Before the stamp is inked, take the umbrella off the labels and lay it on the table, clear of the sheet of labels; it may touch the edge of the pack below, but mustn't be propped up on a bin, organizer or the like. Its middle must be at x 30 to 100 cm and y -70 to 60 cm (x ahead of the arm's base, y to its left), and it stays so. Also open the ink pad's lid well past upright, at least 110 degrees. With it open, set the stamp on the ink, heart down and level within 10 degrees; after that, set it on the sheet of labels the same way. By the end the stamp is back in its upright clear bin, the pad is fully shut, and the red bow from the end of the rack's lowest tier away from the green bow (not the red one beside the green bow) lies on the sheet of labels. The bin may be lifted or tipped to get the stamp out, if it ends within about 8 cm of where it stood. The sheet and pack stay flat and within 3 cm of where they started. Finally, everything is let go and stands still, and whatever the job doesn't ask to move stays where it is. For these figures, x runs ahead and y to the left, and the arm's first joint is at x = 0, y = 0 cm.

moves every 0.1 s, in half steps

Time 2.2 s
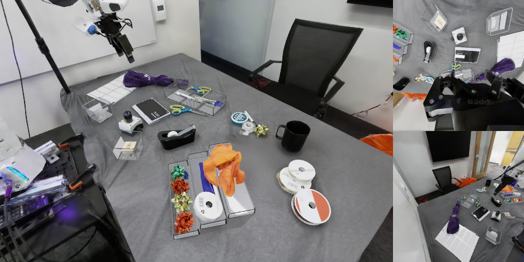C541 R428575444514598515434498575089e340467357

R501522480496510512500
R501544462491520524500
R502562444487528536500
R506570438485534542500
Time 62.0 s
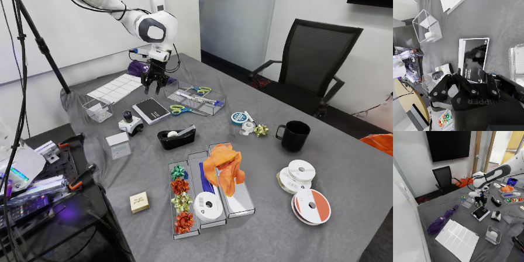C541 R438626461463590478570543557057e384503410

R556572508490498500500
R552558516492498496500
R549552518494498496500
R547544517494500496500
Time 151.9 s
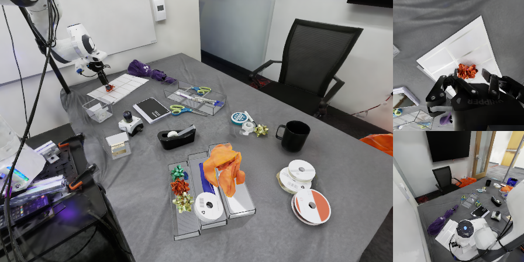C541 R358645522512599505459500591076e356507426

hold
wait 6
R500450498
R500404498
R498362496
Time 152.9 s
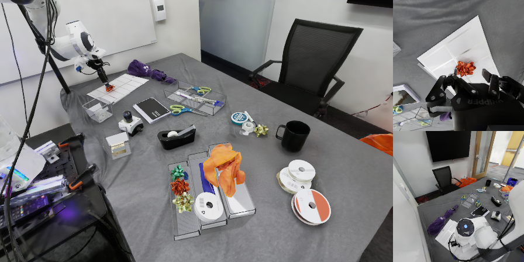C541 R359639524513599507460499591077e356504424

R496338488
R495332482494498504500
R493334478492498504500
R493388476492496504500
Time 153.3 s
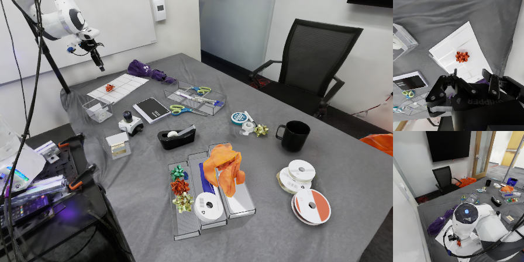C541 R359617524514599508461498592077e355493416

R491440478492496504500
R489484480492496506500
R488506484492496508500
R490510490494496508500
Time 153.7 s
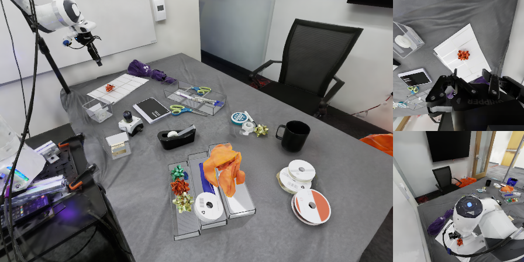C541 R359609522515599507460500592077e354489412

R490506494494498508500
R492502498496498506500
R494500502
R496500504
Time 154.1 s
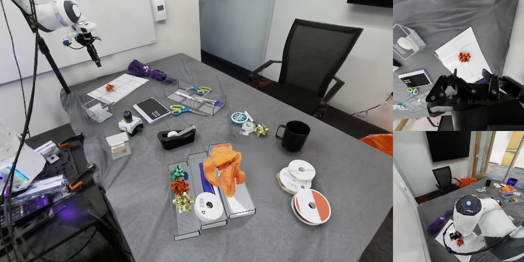C541 R358609521512599505459500591077e354489412

R498500506
R500500506
R500500506
R502502506
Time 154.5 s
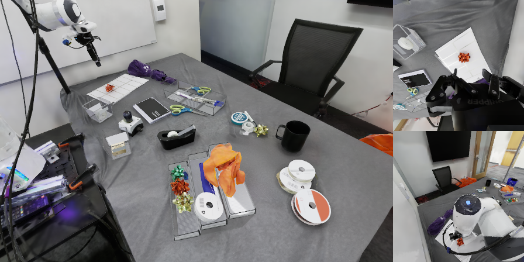C541 R358609521512599505459500591077e354489412

R500504504
R500504504
hold
hold
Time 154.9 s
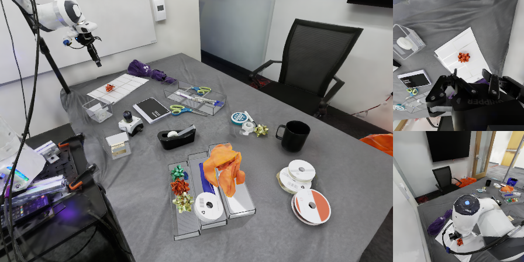C541 R358609522512599505459500591077e354490412

hold
hold
hold
hold
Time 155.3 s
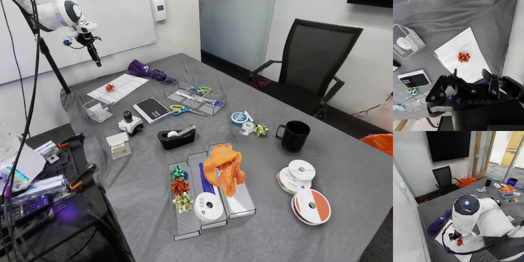C541 R358609522512599505459500591077e354490412

hold
hold
hold
hold
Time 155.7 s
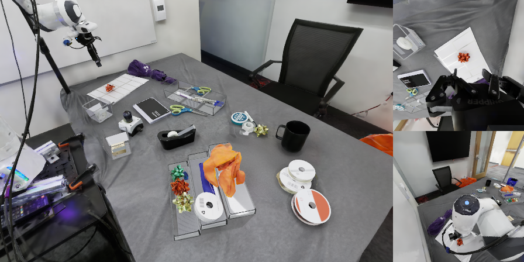C541 R358609522512599505459500591077e354490412

hold
hold
hold
hold
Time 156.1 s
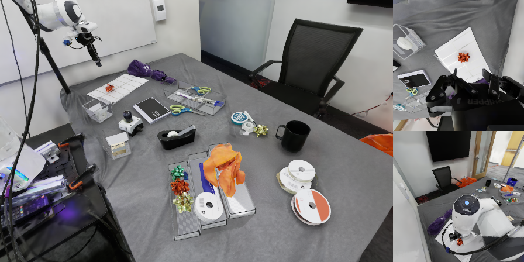C541 R358609522512599505459500591077e354490412

done
